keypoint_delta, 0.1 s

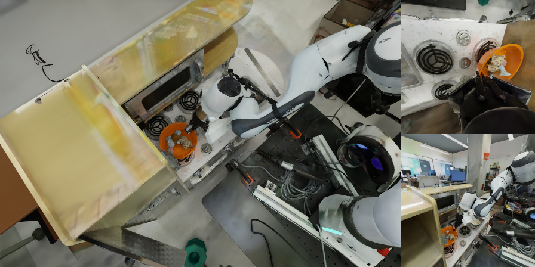R -41 869 316, -36 93 -6, -69 -32 -65, 6. Camera 973, 0 95 33, 100 0 0

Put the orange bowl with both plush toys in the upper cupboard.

R499500499497498497505502505
